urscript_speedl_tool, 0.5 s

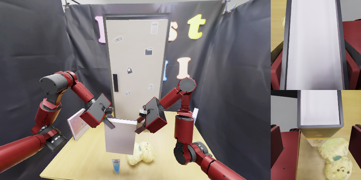R 19 350 346, -62 78 6, 9 -1 100, 61. L -113 350 357, 56 83 -4, -6 0 -100, 30. Base. Camera 755, 0 41 91, 100 -1 0

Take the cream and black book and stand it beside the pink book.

speedl(in_tool([-0.009, 0.000, -0.024, 0.00, 0.00, 0.00]), a=5) # right
rq_move(84) # right
speedl(in_tool([-0.015, -0.001, -0.024, 0.00, -0.01, 0.00]), a=5) # left
rq_move(255) # left
set_base([0.000, 0.000, 0.002])
